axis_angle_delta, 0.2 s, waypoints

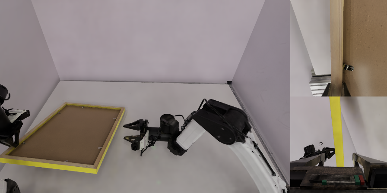R 302 79 79, 10 99 -5, -38 -1 -92, 52. L 193 470 143, -5 0 -100, -10 -100 0, 15. Camera -168 3 688, 76 0 -65, 1 -100 1

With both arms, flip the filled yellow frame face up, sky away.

right position: -0.3 0.4 0.6; rotation: 0.63 -0.74 0.24 2.6; gripper: 5.3
left position: -0.5 -0.5 1.2; rotation: -0.22 0.77 0.60 2.5; gripper: 0.0
